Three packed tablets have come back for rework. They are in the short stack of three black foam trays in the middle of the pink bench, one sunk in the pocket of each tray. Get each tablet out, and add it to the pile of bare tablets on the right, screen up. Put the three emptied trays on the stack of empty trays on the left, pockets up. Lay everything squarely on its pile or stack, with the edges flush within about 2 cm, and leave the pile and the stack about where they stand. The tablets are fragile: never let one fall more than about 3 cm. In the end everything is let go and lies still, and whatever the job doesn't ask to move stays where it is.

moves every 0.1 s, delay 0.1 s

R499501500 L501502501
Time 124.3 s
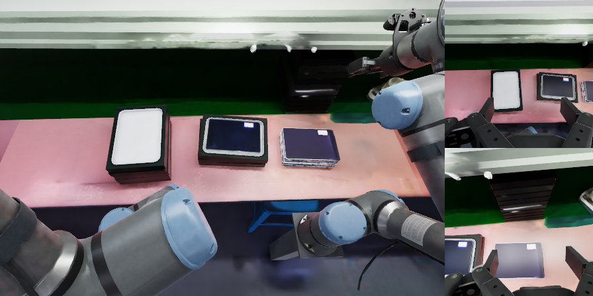C561 R606628381501586551600501498088 L444556350500587550600499501088

R498502500 L502505501
R492509500498500501500 L506517504498500499500
R487514501497500501500 L509527506497501499500
R477524501495501502500 L516546511495501499500
R472530501494501502500 L520556513495501499500
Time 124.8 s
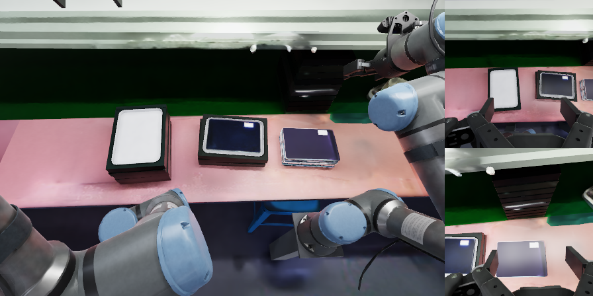C561 R602631381500587549600502498088 L446563352501588547600498500088

R467536500493501502500 L525567515493501498500
R467536501493500502500 L525569515493502498500
R466537501492500502483 L525571516493502498483
R466536501492501503483 L525571516493502498483
R465537501492501503483 L525570516493501498484
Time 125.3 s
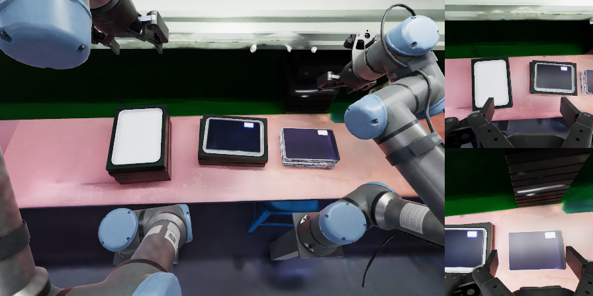C561 R588647381497592539600505496080 L457593359505592538600495498079

R465536501493501503500 L525570516493501498500
R465537501493500503500 L525571517493501498500
R465536501493500503500 L525571517492502498500
R465537501493500503500 L525571517492502498500
R465536501493500502500 L525571517492502498500
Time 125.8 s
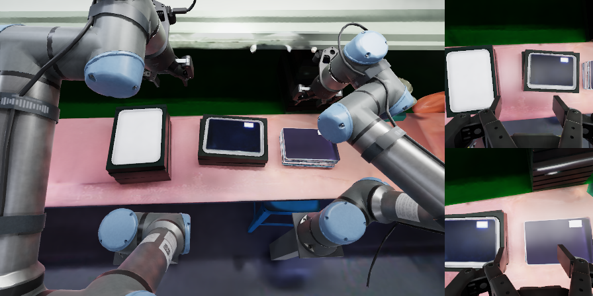C561 R572663382493596528599509494071 L468625367509596527600492496071

R466537500493500502500 L525571517493502498500
R466536500493500503500 L526571517493502498500
R466537501493500503500 L526570516493502498500
R465536501492500503500 L526571516493502498500
R465537501492500503500 L525571516493503498500
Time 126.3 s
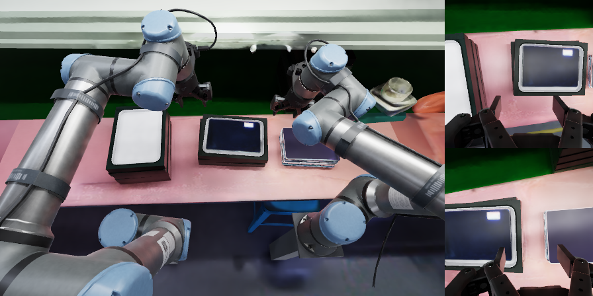C561 R557680382489598518599512493071 L479657374513598516599488494071

R465536500493500503500 L525571517492503498500
R466536500493500503500 L525570517492502498500
R466536500493500502500 L525570516492502498500
R470532501493500502500 L522563514494502499500
R473529500495499502500 L520556512494502499500
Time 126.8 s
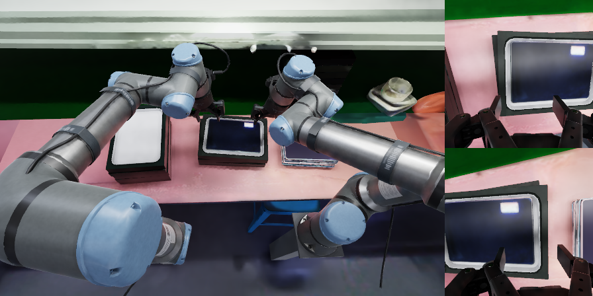C561 R541696382485599506598516491071 L490689382516599504598484492071

R482519500496499502500 L514538508496501499500
R487513500 L509526505497501499500
R495505500 L504511502
R497502501 L502505501
hold
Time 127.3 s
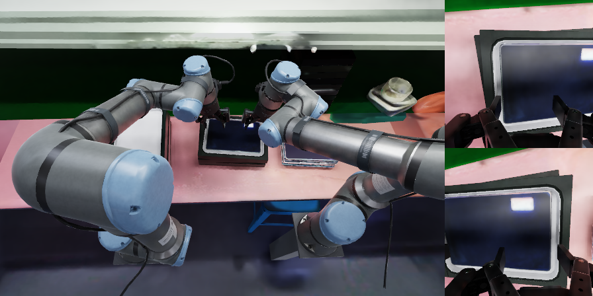C561 R535703382483599502598517491071 L495703385517599499598483491071

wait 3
R500502501 L500503500
R500505501 L500505500
R500511501 L500510501
R501515501 L500514501
R501518501 L500517501
R502519502 L500518500
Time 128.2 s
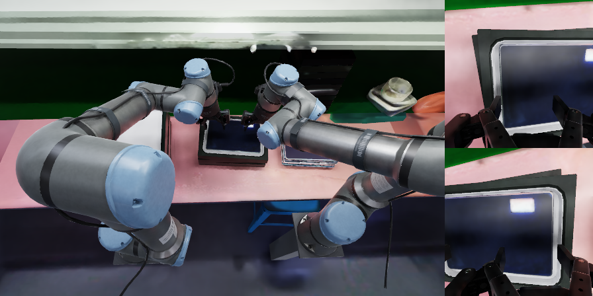C561 R534707382483598502598517492071 L495706386517598498598483491071

R502518501 L500517500500499500500
R502517501 L500516500
R501514500 L500514500
R501512500 L500512500
R500509500 L500510499
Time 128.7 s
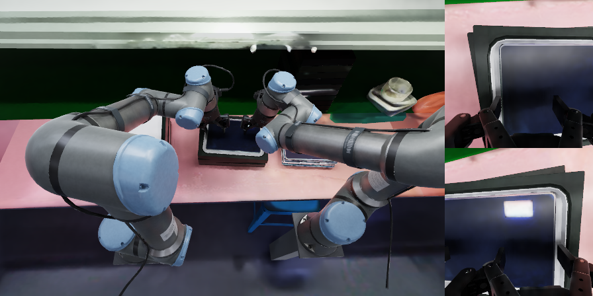C561 R535714383483599502598517492071 L495713386517598499598483492071

R500509500 L500509499
R500507500 L501508499
R500506499 L502506500
R499504499 L502504500
R498504499 L501504499
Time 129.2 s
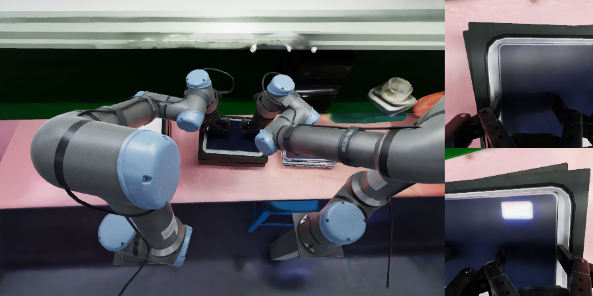C561 R534717383483598502598517492071 L496717386517598499598483492071

R498503500 L501503499
R498502500 L502502499
R498500500 L503501499
R498498500 L504501499
R497496500 L504499499
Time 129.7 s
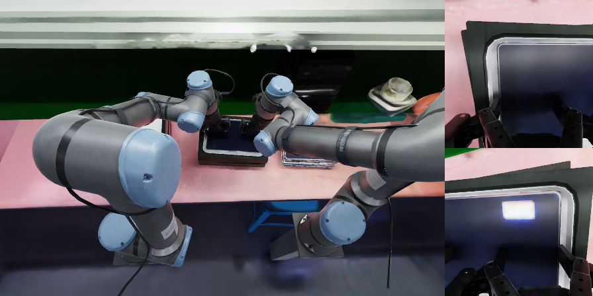C561 R534718383483599502598517491071 L496717386517599499598483492071

R496494501 L504498500
R496490501 L503493499
R496487501 L503490499
R496484501 L503486499
R496484501 L503485500
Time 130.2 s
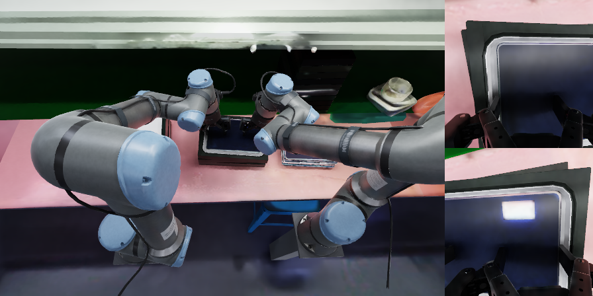C561 R534716383484599501598516491071 L496716386517599498598483492071

R496486501 L503486500
R496488501 L503489500
R496492501 L503493500
R496495501 L503496500
R496497501 L503498500
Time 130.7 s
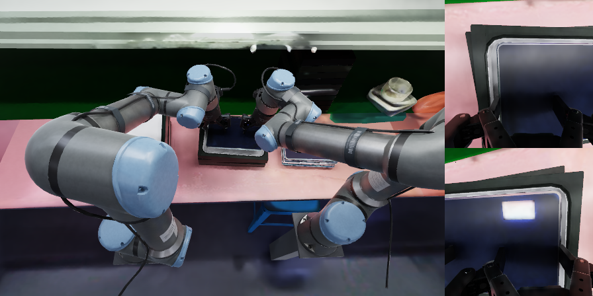C561 R534712383484599501598516491071 L496712386517599498598483492071

R496497501 L503498500
R496497501 L503498500
R496497501 L503498500
R496497501 L503498500
R496497501 L503498500
R496497501 L503498500
R496497501 L503498500
R496497501 L503498500
R496497501 L503498500
R496497501 L503498500
R498493501 L505494500
R500490501 L508491500
R513490499 L520490498
R524492498 L531493497
R543495495500499502500 L550496494
R554497494 L561499493500499499500
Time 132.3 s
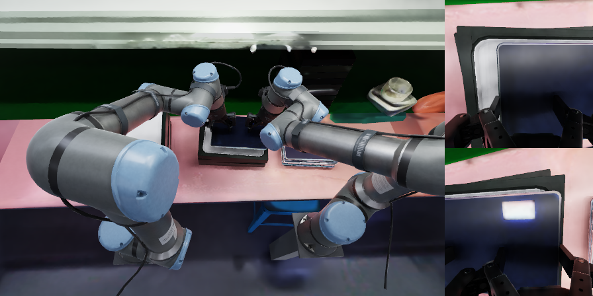C561 R541709382484599501598516491071 L503709385517599499598483492071

R564498493500498501500 L571499491
R566498493 L573499491
R568498493 L575498491
R568498493500499501500 L575499491500499499500
R569499492 L576499490
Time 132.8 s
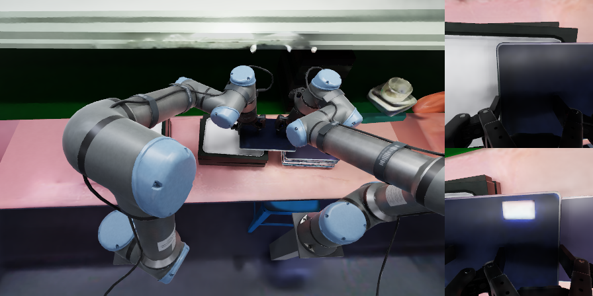C561 R571709379484599501598516493071 L533709382517599499598483493071

R568498492500498502500 L575499490
R567501492 L574500490500499500500
R566502493 L573502491
R558509494 L565509491
R551514495501499501500 L558514492
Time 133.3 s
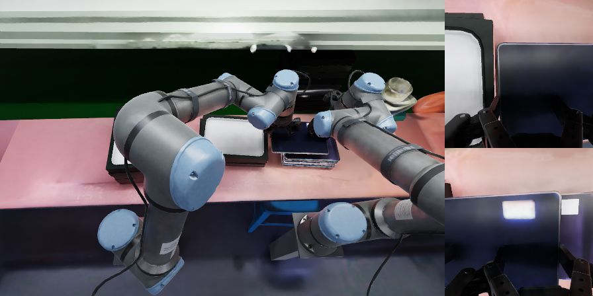C561 R603710376483599500598517494071 L565710378516599499599484495071

R533517497 L540517494
R521516498 L528515497
R507511499 L514510498
R502508500 L509506499
R498505500 L505502499
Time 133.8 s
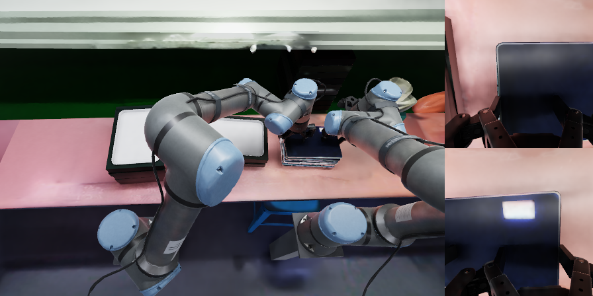C561 R616716375483599501598517495071 L578717377516599498599484495071

R497505500 L504502499
R497502500 L504501499
R497501500 L504500499
R498500500 L503500499
R498501500 L502500498
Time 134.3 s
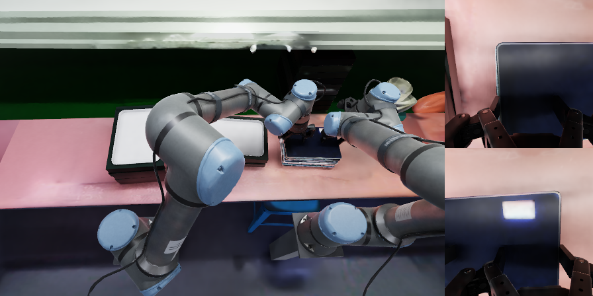C561 R616718375483599501598517495071 L579718377516599499599484495072

R501502500 L500500499
R503503500 L498500499
R505502499 L496500499
R505501500 L495498500
R503499500 L497498501
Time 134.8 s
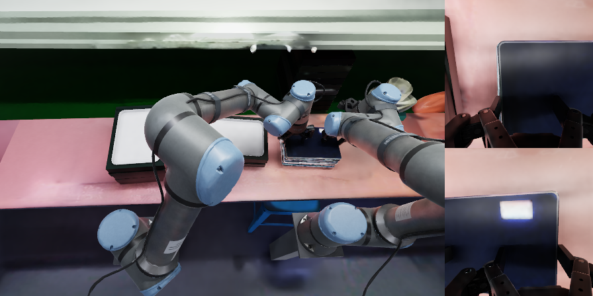C561 R617719375483598501598517496071 L578719376517599498598483495071

L499498501
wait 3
R501498500 L499495500
R500496500 L499492500
R500485500 L499478500500499500500
R500476500 L500467500
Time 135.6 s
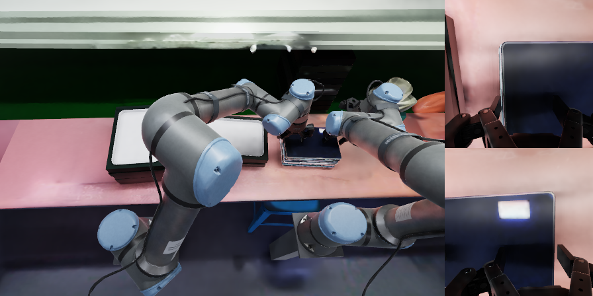C561 R618717375482598501598518496071 L577716376517599499598483495071

R500466500 L495459499501496500500
R500465500 L490462497501493501500
R500470500 L477475494500484502500
R500478500 L468487492499478503500
R500489500 L456497489499470503469
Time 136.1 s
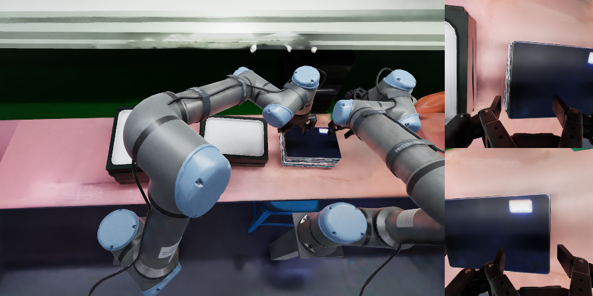C561 R618704375482598501598518496071 L572702375515599501598485508071

R500494501 L451498488500467503469
L447500487499464504470
L447500487499464504486
L448500487498464504500
L447500486498464503500
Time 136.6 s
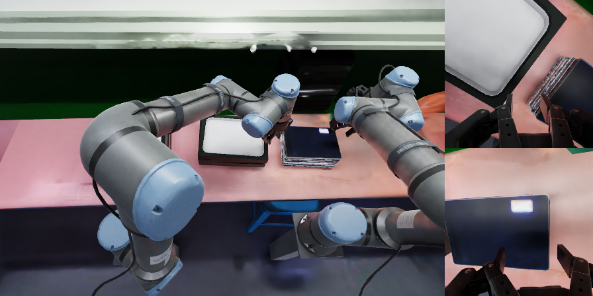C561 R618702375483598501598518496071 L550702369508600506582490557040

L447500486497465503500
L447500486496465503500
L448500486496465502500
L449500486497465502500
L456500488497470501500
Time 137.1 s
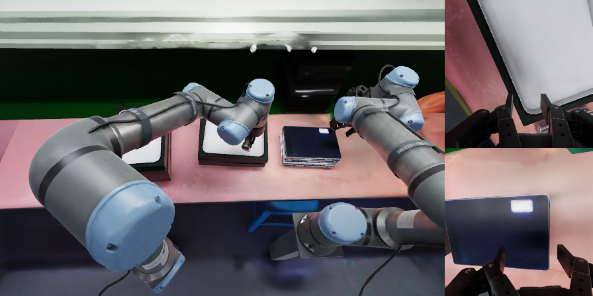C561 R618702375482598501598518496071 L526701362501600503539497592040

L462500490497474501500
L476500494498483500500
L485500495499489500500
L495500498500497500500
L497501499
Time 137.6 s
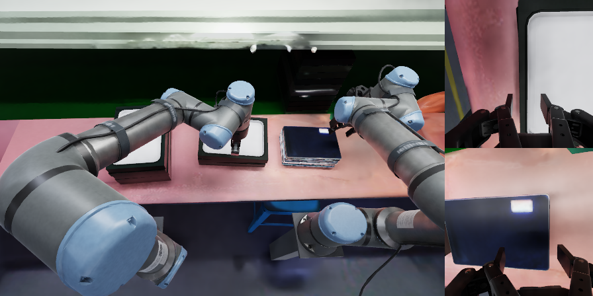C561 R618702375482598501598518496071 L513701359500600500509500600040

hold
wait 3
L499502499
L500503499
L500511499
L500518500
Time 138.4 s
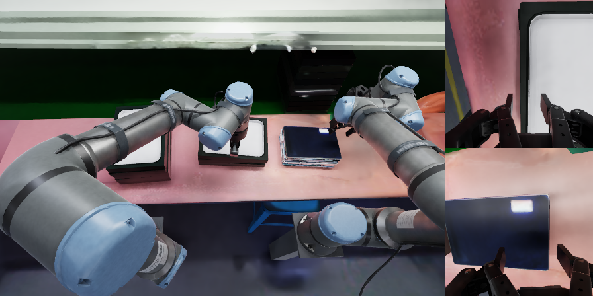C561 R618702375482598501598518496071 L513702359500600500509500600040

L499528500
L499532500
L499531500
L500526500
L500516500499499500461
